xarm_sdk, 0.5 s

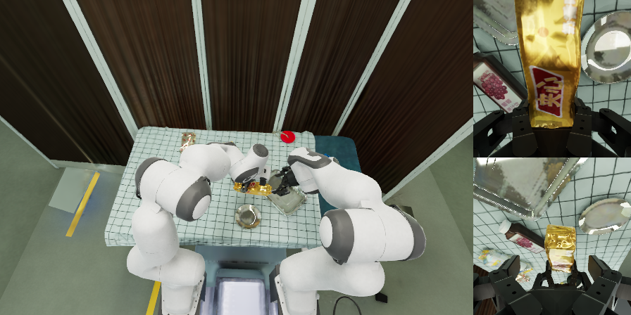R 397 -163 177, 16 61 -78, -96 26 1, 85. L 416 -17 114, 3 16 -99, -98 19 0, 44. Camera -155 31 1224, 55 -1 -83, 1 -100 2
right.set_servo_cartesian([397.2, -162.9, 177.3, 179.6, 38.9, -105.5])
right.set_gripper_position(845)
left.set_servo_cartesian([416.2, -16.6, 113.8, 179.8, 9.6, -100.8])
left.set_gripper_position(444)

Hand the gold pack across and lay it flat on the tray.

right.set_servo_cartesian([398.6, -157.9, 174.0, 179.9, 38.9, -105.5])
right.set_gripper_position(850)
left.set_servo_cartesian([432.1, -15.7, 117.7, 179.8, 9.7, -104.4])
left.set_gripper_position(42)
